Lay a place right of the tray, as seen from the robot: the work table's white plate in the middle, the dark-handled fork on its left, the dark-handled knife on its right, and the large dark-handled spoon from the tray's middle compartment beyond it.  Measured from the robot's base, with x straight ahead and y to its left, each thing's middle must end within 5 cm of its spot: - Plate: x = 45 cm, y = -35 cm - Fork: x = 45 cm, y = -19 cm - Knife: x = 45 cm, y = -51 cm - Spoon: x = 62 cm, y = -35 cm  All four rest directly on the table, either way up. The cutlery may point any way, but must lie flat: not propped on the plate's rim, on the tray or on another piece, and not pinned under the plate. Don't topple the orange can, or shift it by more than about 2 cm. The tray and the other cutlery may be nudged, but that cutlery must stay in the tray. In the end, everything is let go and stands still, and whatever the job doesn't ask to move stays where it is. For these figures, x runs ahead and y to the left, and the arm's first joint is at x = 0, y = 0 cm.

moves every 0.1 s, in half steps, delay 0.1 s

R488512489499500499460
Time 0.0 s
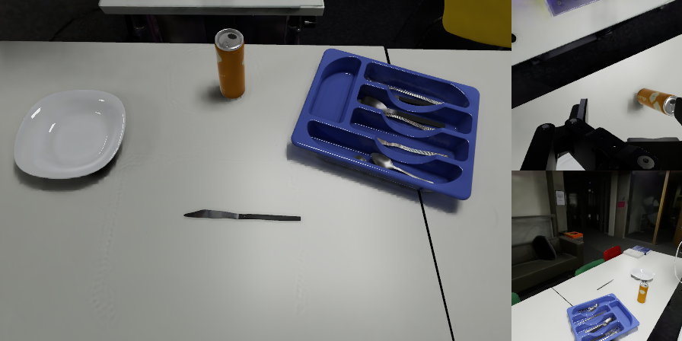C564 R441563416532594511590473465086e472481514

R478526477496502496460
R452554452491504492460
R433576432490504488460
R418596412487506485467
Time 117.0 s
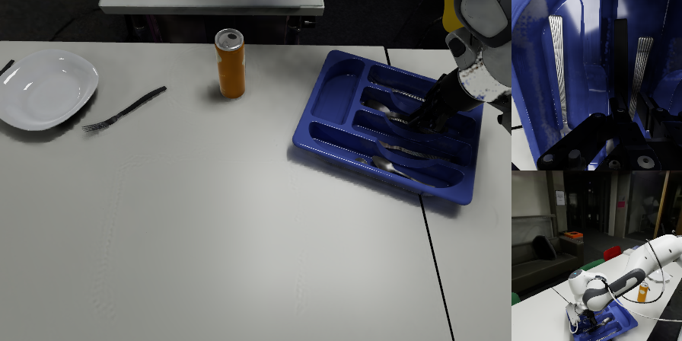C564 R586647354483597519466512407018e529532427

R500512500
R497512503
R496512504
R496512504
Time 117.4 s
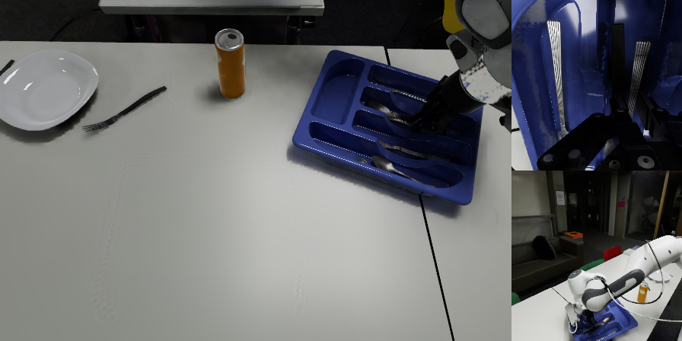C564 R586647353484597518467512406018e529533427

R496512504
R496512504
R496500504
R497490503
R496470504
R496450504
R495428506
R493406510
R505418518503502503482
R516436526503504503482
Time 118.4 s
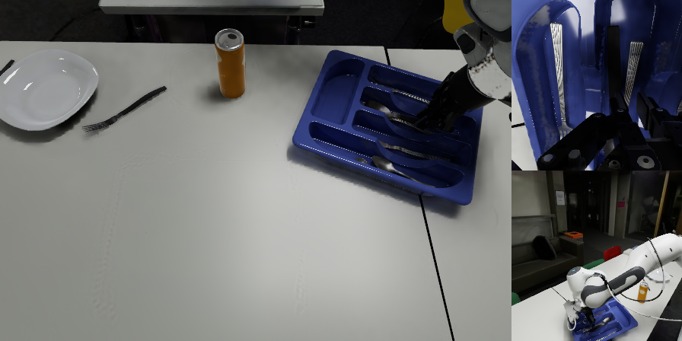C564 R587642352484597517467511406016e529532428

R521460530503506503486
R521476530503508503500
R511480524503508503500e510494515
R502480515503508503500e507494510
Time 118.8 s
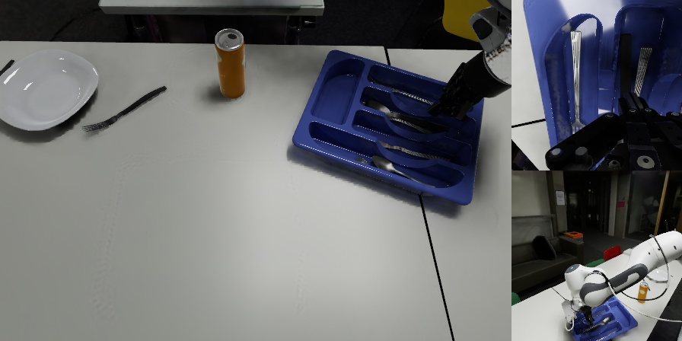C564 R592638354485597517467512406000e530530429

R495480509502506504500
R493482507502504504500
R492482506504504504500
R492482506504504504500
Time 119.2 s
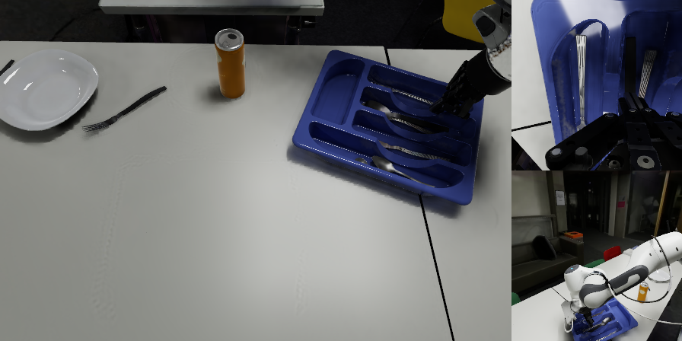C564 R592637355485597518466512407000e531531430

R493484504
R496490502
R497494503
R497496503
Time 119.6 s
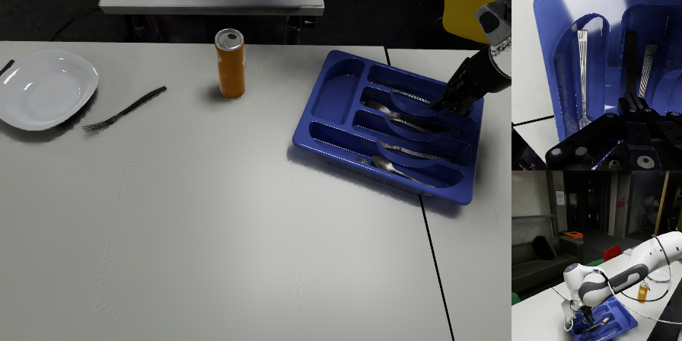C564 R592636356484597519465512407000e531531430

R499496501
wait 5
R487506499
R474512495
R466526493
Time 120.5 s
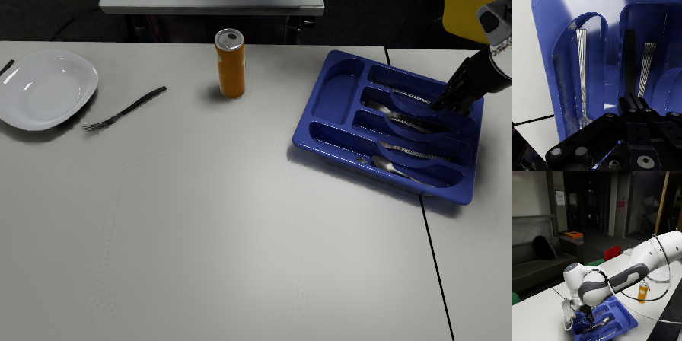C564 R591636355483597519464512408000e530531430

R463538490
R471548490
R484554491497496497500
R496554493496496496500
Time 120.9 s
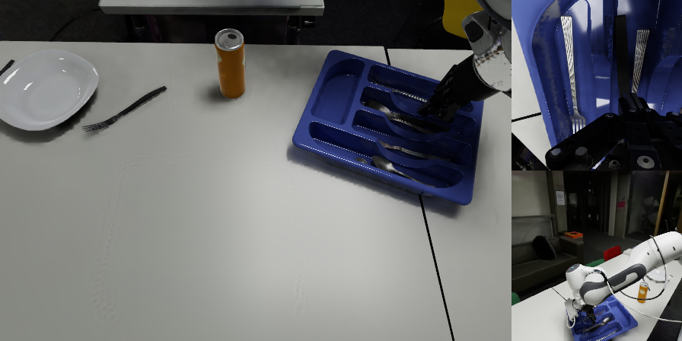C564 R586639354483596521462513409000e529531429

R503552491496494496500
R504542493496494496500
R505534491496494496500
R504526490496496496500
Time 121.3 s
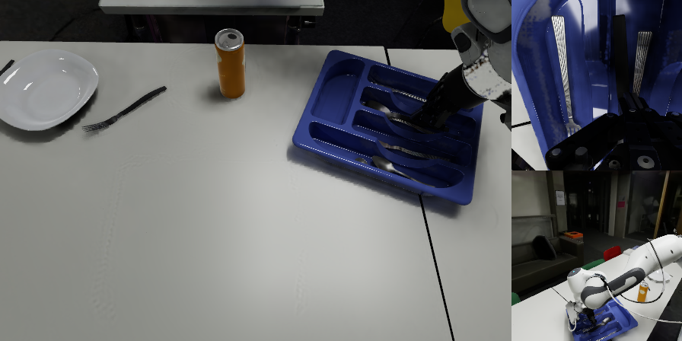C564 R585644355483596521462513408000e530532428

R504524490497496497500
R504522490497496497500e511514505
R504522490497496497500e511514505
R505520489496494496500
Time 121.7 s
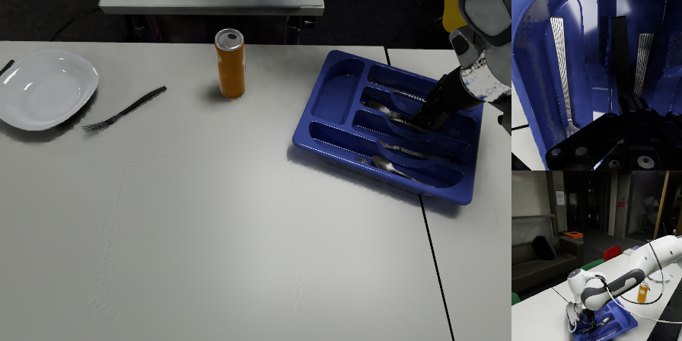C564 R585646355483596521462513409000e530533428

R505518489494494497500
R505516489494494497515
R503514491496496499515
R501510493497496500512
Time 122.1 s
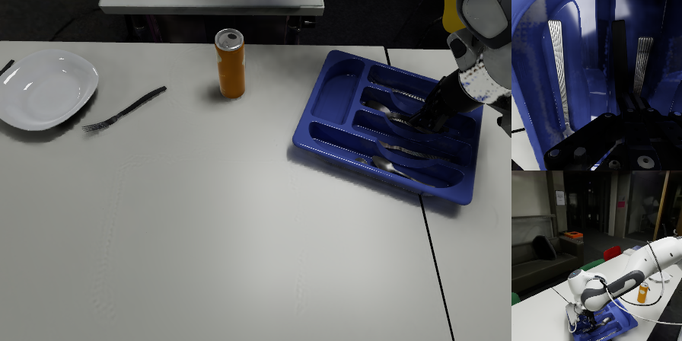C564 R586647354484597520463513408008e531534429

R497512494
R497512494
R497512494
R497512497
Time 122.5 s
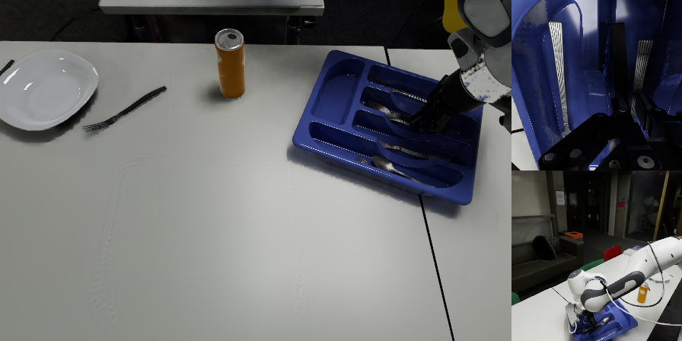C564 R586647354484597519464512407015e531534429

R499512499
R499510499
R499510499
R499510499
R499510499
R497512500500500500511
R497512500500500500511
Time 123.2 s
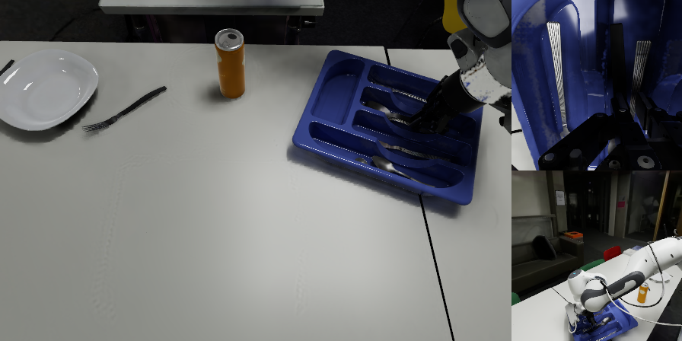C564 R586647353484597519464512407016e531534429

R497512500500500500508
R497510500
R499504499
R499504499
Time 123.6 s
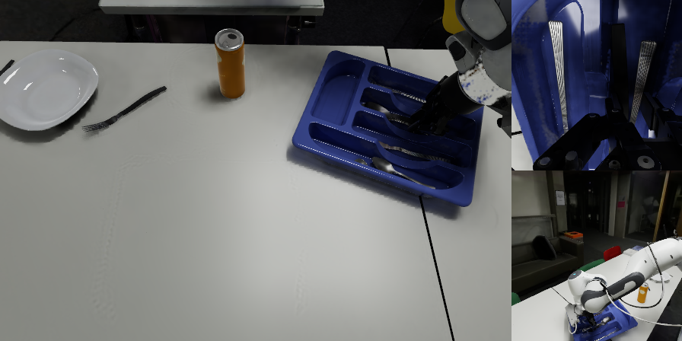C564 R586648353484597519464512407026e531535429

R499504499
R499504499
R499504499
R499504499
R499504499
R499504499
R499496501
R496488504
R496468504
R495448506
R496424507
R495404509
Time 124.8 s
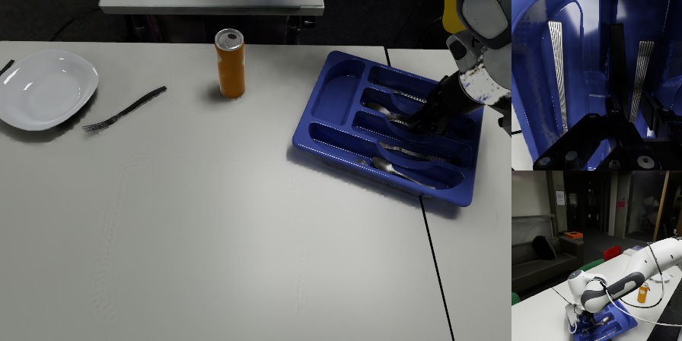C564 R586647353483597518465511407026e531534429

R506414514
R513432518504496501500
R518454519506494503474
R519468515506494503474
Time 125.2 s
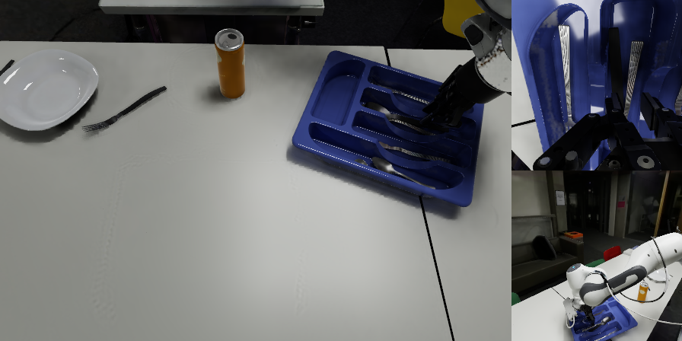C564 R589639352485597517465511407024e531531430

R513474512504496504477
R506478508504498504487
R500482506
R497482506
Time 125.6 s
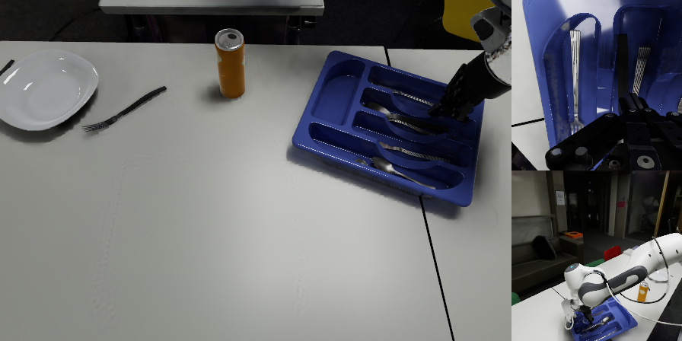C564 R591637353485597517467511406000e532532431

R497480506
R496480504
R496482502
R496486502
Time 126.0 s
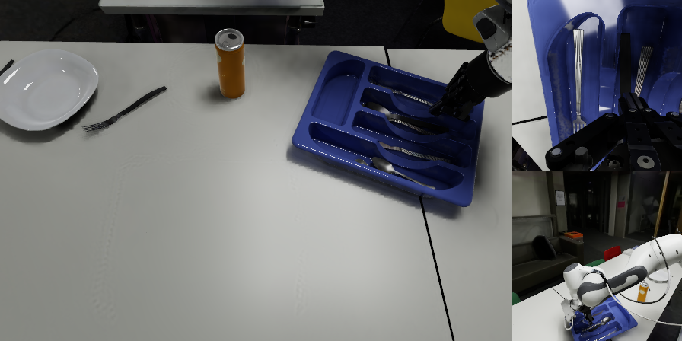C564 R591636353484597518467512406000e532532430

R496494502
R497498503
hold
R500498503
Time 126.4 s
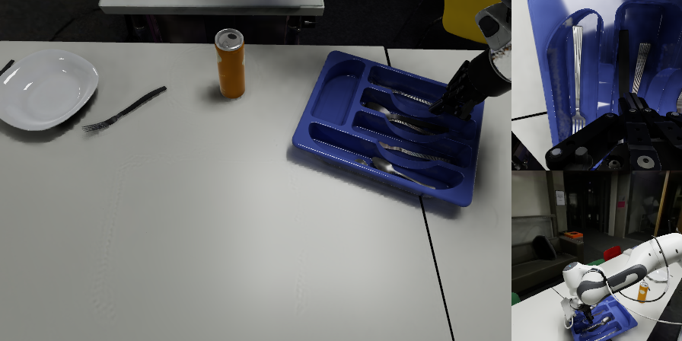C564 R591635353483597518468512406000e531532430

R500498503
R500498503
hold
hold
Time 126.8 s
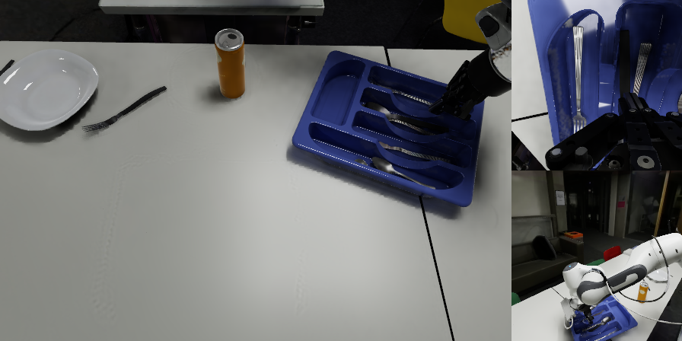C564 R591635353483597518467512406000e531532430

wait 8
R489508500
R477516498
R473530494
R474540490
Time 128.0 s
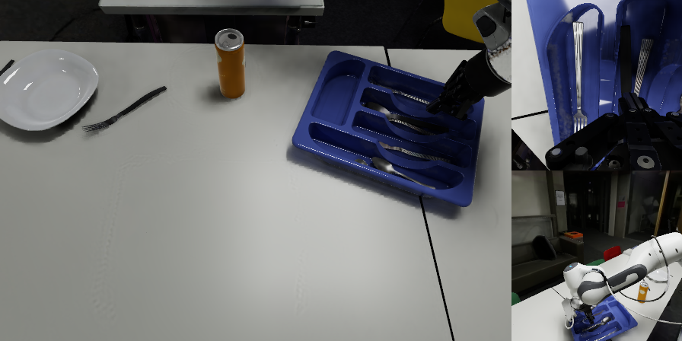C564 R589636354482596520466513407000e531532430

R483548486
R491550486497496497500
R501548484497494494500
R507546484497494494500
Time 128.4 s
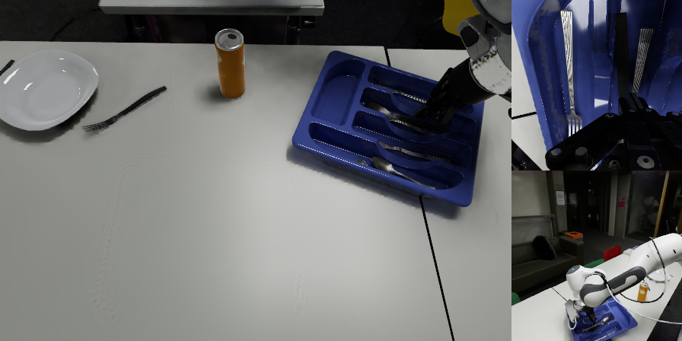C564 R585641354482596520465513407000e531532429

R508540483497494494500
R508534483497496494500
R509530481497496494500
R511528483497496494500
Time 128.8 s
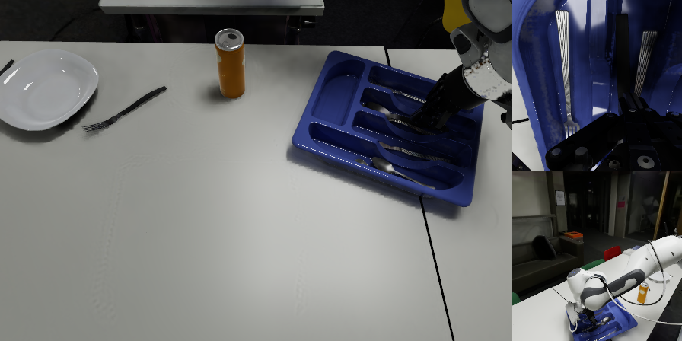C564 R585645354482596520466513407000e531533429

R511526483497496494500
R511526483497496494500
R511524483497496494500
R511522483497496494500
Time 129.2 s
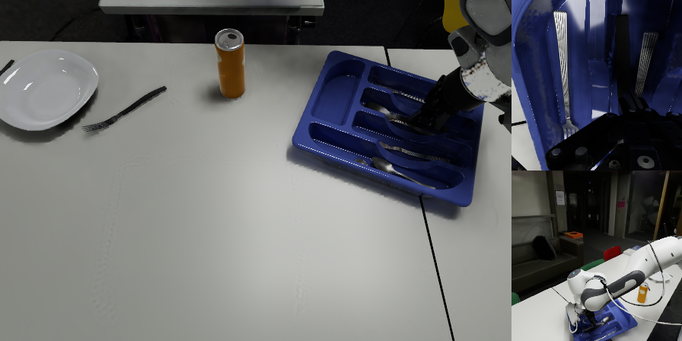C564 R585646354482596520466513407000e531534429

R511520483497496494500
R511518483497496494500
R509516484
R509512487
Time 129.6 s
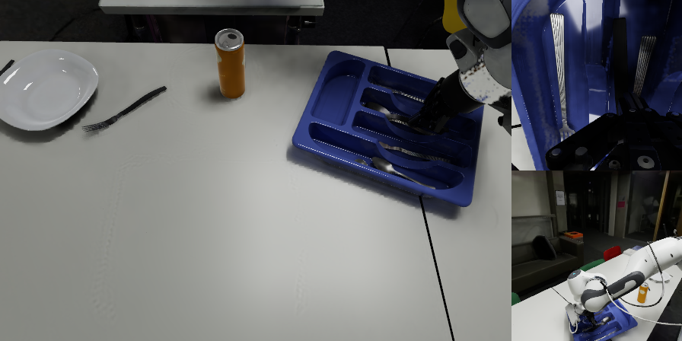C564 R585647353482597519467512406000e531534429

R508512491
R507512496
R504512498
R503512500
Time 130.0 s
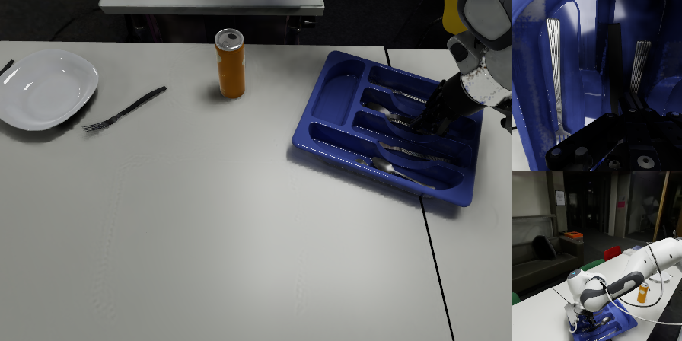C564 R586647352483597518468512406000e531535428

R501510501
R501510501
R503510503
R502510504501500501514
R500512503501500501511
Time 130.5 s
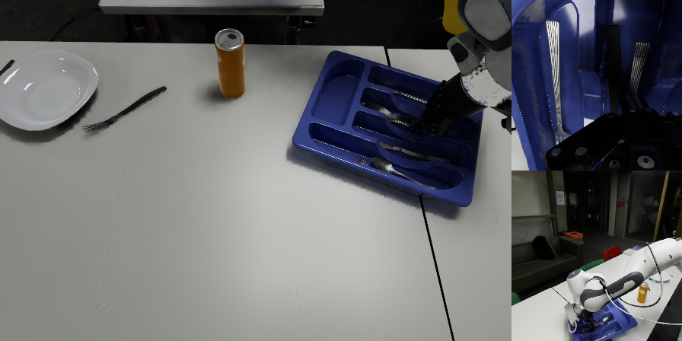C564 R586647351483597518468512406001e531536428

R500512503501502501507
R496512504
R497512506
R496512507
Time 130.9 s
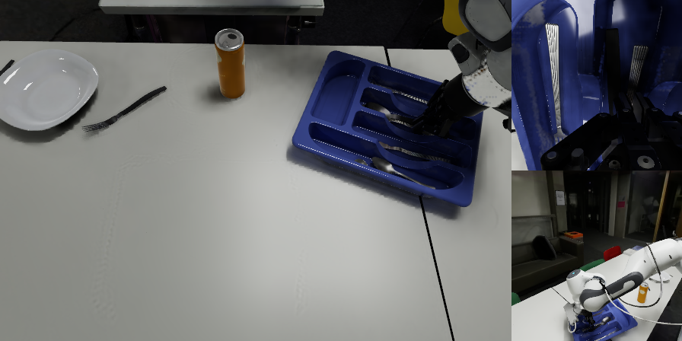C564 R587647351484597517468511406010e531536428

R496512507
R496512507
R496512507
R496512507
R496512507
R496512507
R497500506
R496486504
R496468504
R495448506
R496424507
R493404510
R502414518503500503500
R514434526503498503500
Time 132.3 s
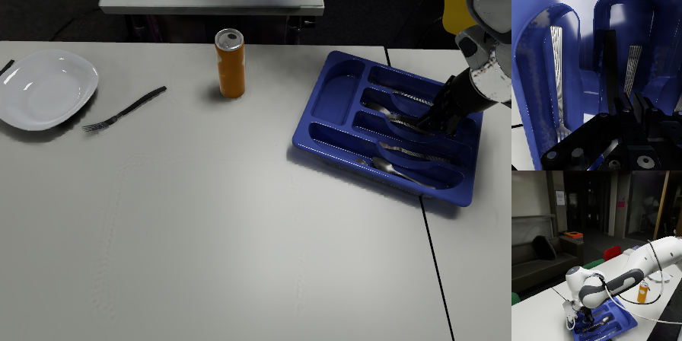C564 R588642350485597517468511406010e531534428

R517456532503496506500
R518472533503496506500
R509478528503498506500
R502478518503500506500
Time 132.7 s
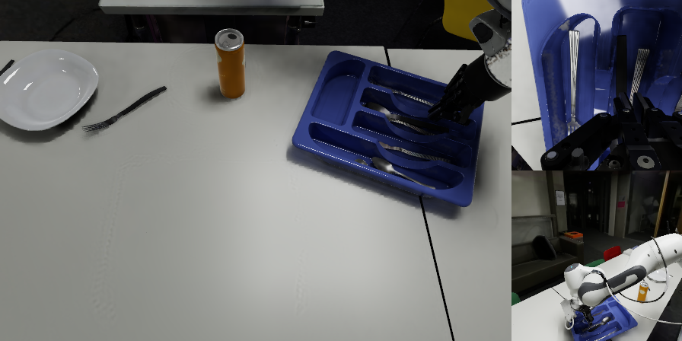C564 R591638352485597517470512405010e531532430

R496478513503500506500
R493478510503502506500
R493478510
R493480510
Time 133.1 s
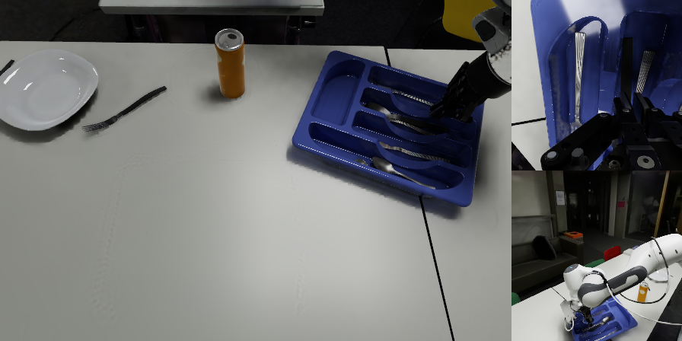C564 R592637353485597517471512405010e531532430

R495482506
R494486503
R494488503
R494492500
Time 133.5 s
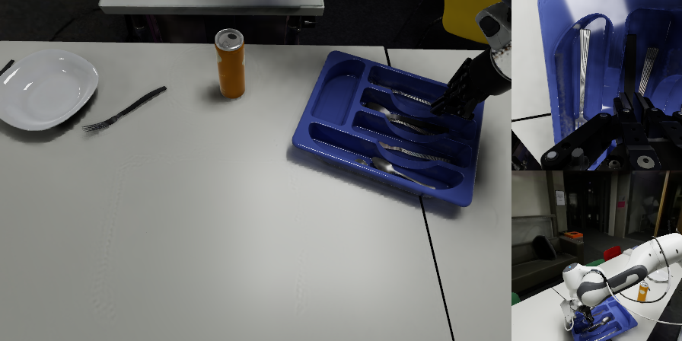C564 R592636354484597519470513406010e531532430

R494494500
R496496502
R496498502
R497498503
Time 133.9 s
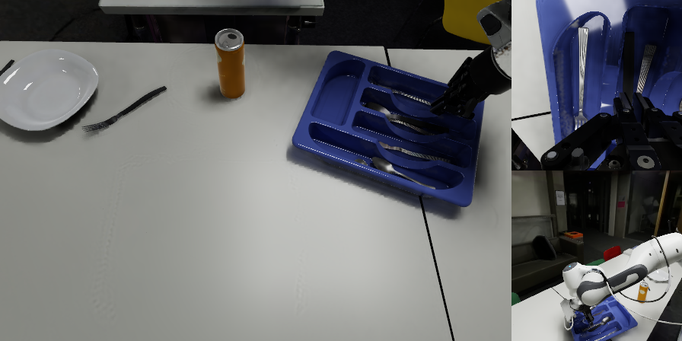C564 R592635354483597518469513406010e531532430

R497500503
R499500504
R497502503
R497502503
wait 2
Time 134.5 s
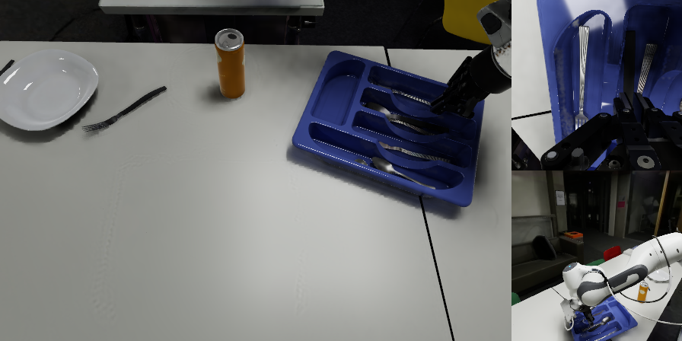C564 R591635354483597518469512406010e531532430

hold
hold
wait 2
R497518494499500499495
R491534492499500499495
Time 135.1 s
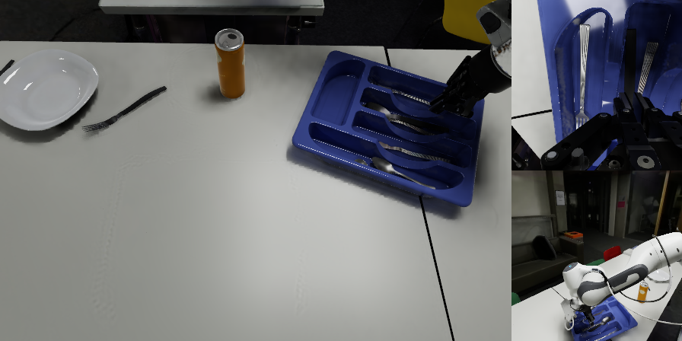C564 R591635355482597519469513406009e531531430

R494550489
R497562486
R502564486
R507562484
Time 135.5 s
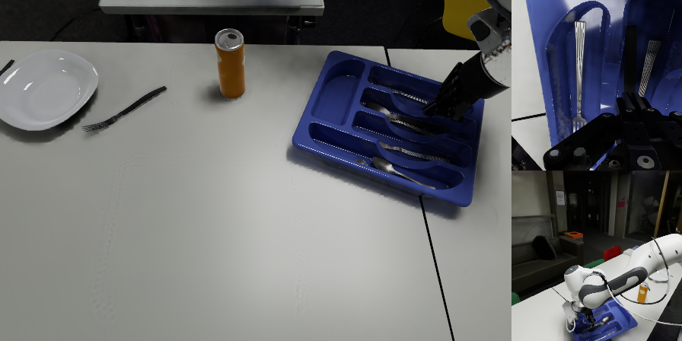C564 R589640355482597519469512406005e532532430

R509550484
R512538484
R514528483
R516524482
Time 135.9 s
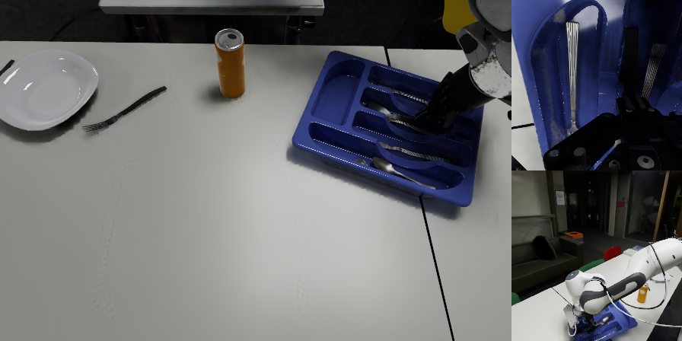C564 R588645355481596518469512406005e532535430

R516522482
R516524482
R516522482
R516520482
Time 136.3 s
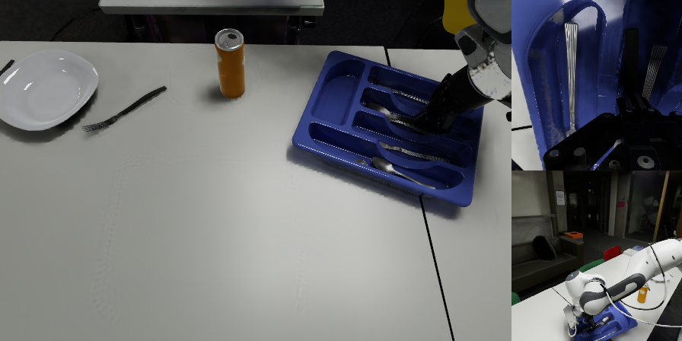C564 R588646355481596518469512406005e532536430

R516520482
R515518484
R516518485
R515516487
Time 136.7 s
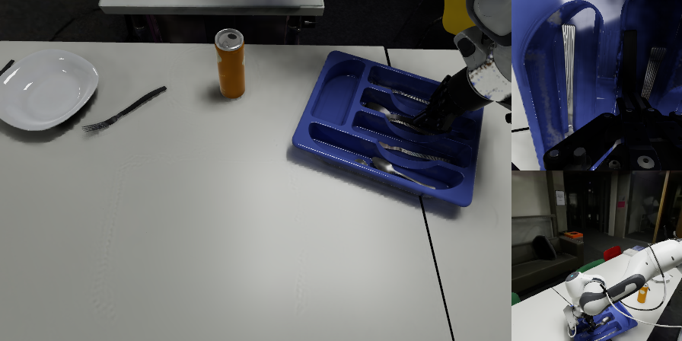C564 R588647354481596518469511406005e532537429

R517512491
R513510495
R510510501
R507510501
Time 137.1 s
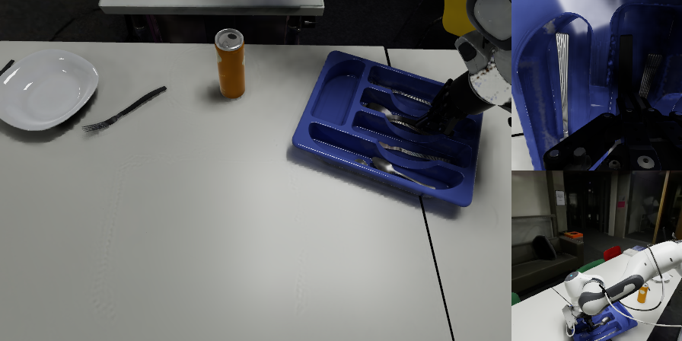C564 R589647352482597517469511406005e532538428

R504510504
R504510504
R503510506
R503510506
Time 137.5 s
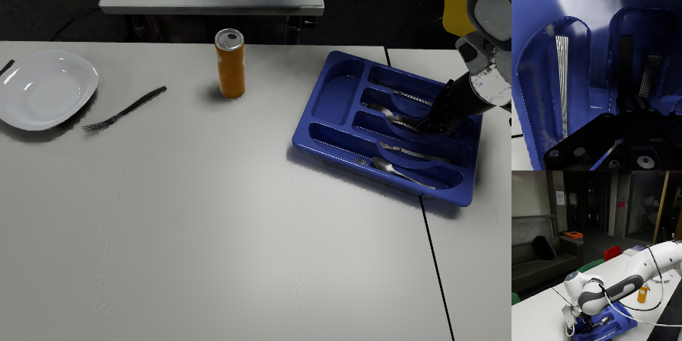C564 R590647352483597517469511406005e532539428

R503510506503498500514
R503510506503498500506
R500510506
R497510503503500500495
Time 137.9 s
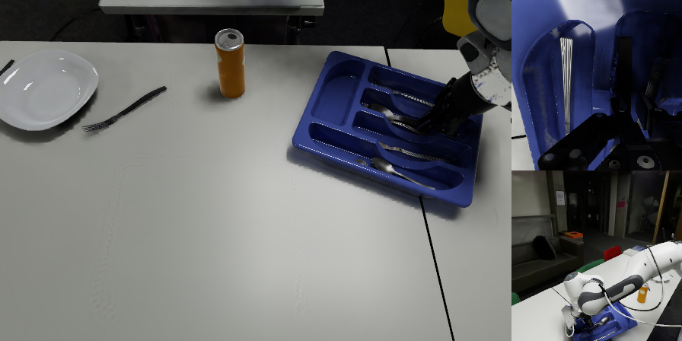C564 R591647352483597517470512405013e532539428

R494510503
R494508503
R494508503
R494508503
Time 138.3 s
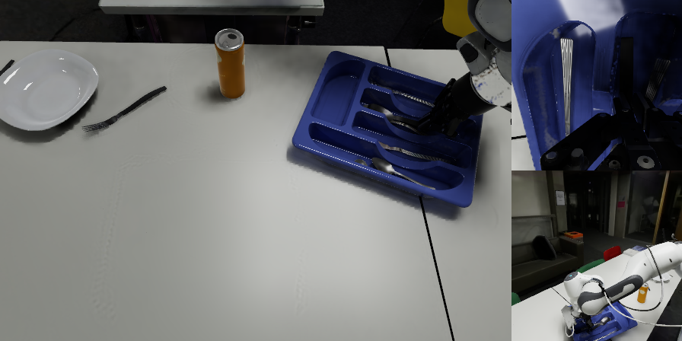C564 R591648352483597518470512406011e532539428

R494508503
R494508503
R494508503
R494508503
R496498504
R497486503
R496468504
R495448506
R495424506
R493402507
R492410514
